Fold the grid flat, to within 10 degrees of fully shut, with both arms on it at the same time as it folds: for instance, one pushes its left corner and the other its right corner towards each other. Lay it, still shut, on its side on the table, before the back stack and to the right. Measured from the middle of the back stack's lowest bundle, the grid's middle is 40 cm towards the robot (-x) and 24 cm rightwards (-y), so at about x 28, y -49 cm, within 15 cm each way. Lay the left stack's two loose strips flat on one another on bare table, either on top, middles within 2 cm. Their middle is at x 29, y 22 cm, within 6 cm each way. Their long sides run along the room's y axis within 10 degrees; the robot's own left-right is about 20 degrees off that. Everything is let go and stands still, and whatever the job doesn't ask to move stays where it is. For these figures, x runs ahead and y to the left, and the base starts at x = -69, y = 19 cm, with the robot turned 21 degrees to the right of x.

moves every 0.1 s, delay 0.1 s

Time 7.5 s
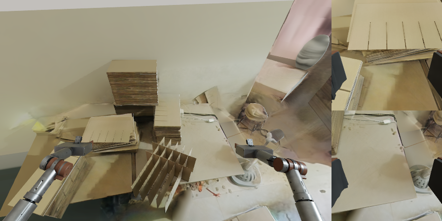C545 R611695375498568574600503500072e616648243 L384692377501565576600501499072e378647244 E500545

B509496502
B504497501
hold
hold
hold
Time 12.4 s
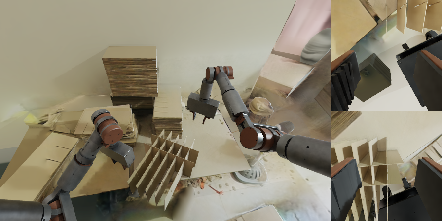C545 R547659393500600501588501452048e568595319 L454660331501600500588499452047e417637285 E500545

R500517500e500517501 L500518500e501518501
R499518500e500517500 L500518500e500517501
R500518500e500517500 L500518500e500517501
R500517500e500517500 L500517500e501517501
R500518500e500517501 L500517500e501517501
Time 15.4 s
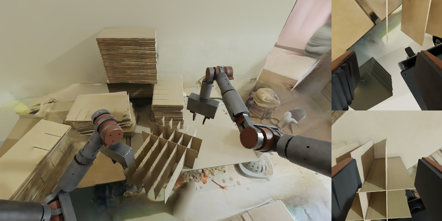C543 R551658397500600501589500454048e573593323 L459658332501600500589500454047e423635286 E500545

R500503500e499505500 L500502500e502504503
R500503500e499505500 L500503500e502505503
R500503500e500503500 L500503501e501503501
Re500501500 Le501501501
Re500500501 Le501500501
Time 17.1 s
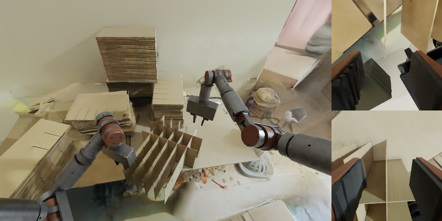C543 R551663398500600501589500454037e575592324 L460663333501600500589499455036e418636287 E500545

R501526500499500500492e510500505 L499525500500500501493
R502526499499501499493 L499526499500500501494e480503501
R501522500500500500494 L499523499500500500494e479502504
R501518500500500500495 L497520500500500501495
R500513499 L499514500
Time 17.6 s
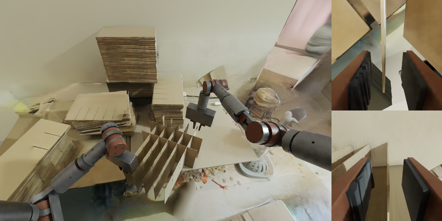C543 R551676398500600501589501455024e578591326 L460676334501600500589499455024e410638286 E500545

R500507500 L499508500
R500504500500500500476 L499504500500500500477
R500500500500500500476e501503499 L500502499500500500477e496500503
Le496499503
hold
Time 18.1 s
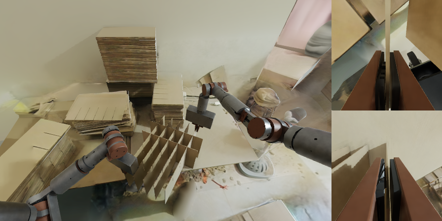C543 R551679398500600500589500455003e579588328 L460679334500600500589500454003e409638286 E500545

hold
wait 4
R500499500 L500498500
R501497500 L500497500
R504495499500501500497 L500495502500501500497
R508493500500502500497 L500493503500502500497
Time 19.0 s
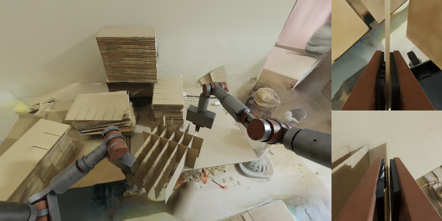C543 R552679398501600500589499454003e579590327 L460678333500600500589500454003e408637287 E500545

R516494499500505500497 L500492507500505500497
R523493498500508500497 L500492510500508500497e493492518
R532497496501511500497 L501495515500511500497e492489522
R539499496501513500497 L502498520501513500497
R542502494500514500497 L504499522501514500497
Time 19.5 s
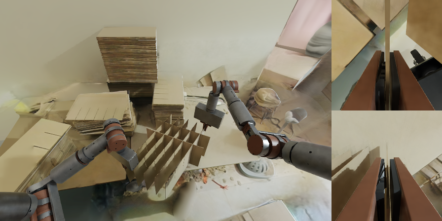C543 R564675396500600500582499442003e582602322 L461674339500600500581500442003e407633294 E500545

R544501494500515500497 L505499524500515500497
R544501493500515500497 L507499527500515500497
R544500493500515500497 L508499528500515501497
R544500493500515500497 L510498529500515501497
R544501493500515500497e522515494 L512498532501515500497
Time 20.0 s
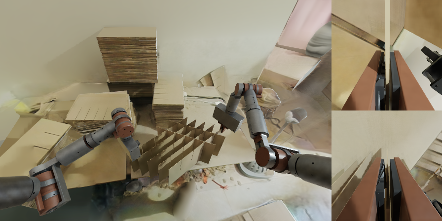C543 R588675393500600500562499421004e592613317 L464674353500600500561500421003e408624306 E500545

R543501492500515500497e522514494 L515498533501514500497
R544500491500515500497 L516498534500514500497
R543500491500515500497 L519498536500514500497
R542500491500515500497 L521498536500514500497
R541499491500514500497 L523497535500514501497
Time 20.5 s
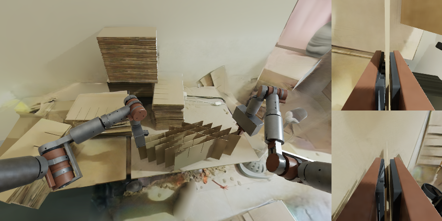C543 R611675389500600499536500407004e602619315 L473674372500600501535500406003e417609319 E500545

R540500491500514499497 L525497536501514501497
R535500492503512500497 L524495529503511500497
R531499492505511501497 L523493522504510501497
R525501493507509501497 L518495511507509502497e511489501
R520501495510507501497 L514493501511506501497
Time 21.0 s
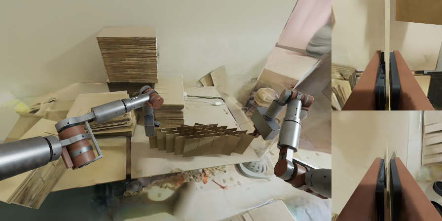C543 R630674385499600505513505401004e608624310 L486672387500600506512506401003e434592324 E500545

R514504495514505501497 L506501492514505501497
R509506495517502500497 L503504485517503501497
R505508492517502500497 L502508483517502501497
R502510491517501501497 L500510485517501502497
R501513491517501501497 L500511488518501502497e492541470
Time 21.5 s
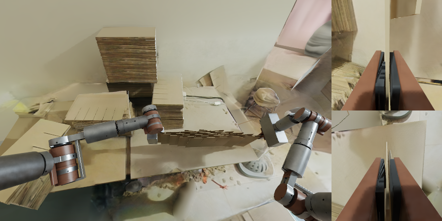C543 R636676384498594535507535407004e606635294 L490672382498593535506536407003e423608319 E500545

R500515490517501501497 L501512489518501501497e495543464
R500517490517500501497 L500515489517501501497
R500518491517500501497 L500515490517501501497
R499520492516500501497 L500516492517501501497e497529467
R499522494516500502497 L499518493517501502497e501529463
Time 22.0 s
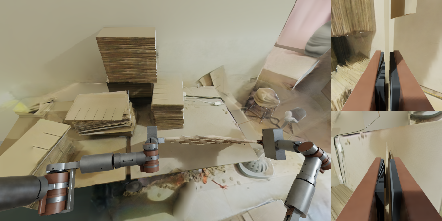C543 R636682382496575566506566425004e601644269 L490677378497575566505566425003e420624305 E500545

R499523496517500501497 L499521493517500502497
R499523496517500501497 L500521495517500501497
R498524498516500501497e521504466 L499521497516500501497e507515473
R498525500515500501497e527503474 L499521499516500502497e512513473
R498524500512499501497 L499522498513500501497
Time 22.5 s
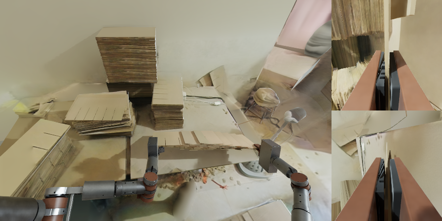C543 R636693383495548587504587452004e605647251 L490687377496548588503588452003e422634290 E500545

R498521501510499502497 L499519499511500501497
R497517502508499502497 L499516500508500501497
R498513502506500501497 L501514500505500501497e517501487
R499509502505500501497 L501511500504500500497e516502486
R499507501503500500497 L498511498
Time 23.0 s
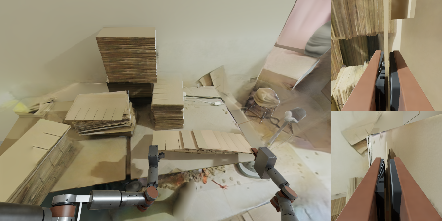C543 R636704383494534594503594466003e606647253 L491695377496532595502595468003e430634285 E500545

R500504501 L499506499501500500497
R499502501502500500497 L500504499
Le506500494
Le504501494
L499501500
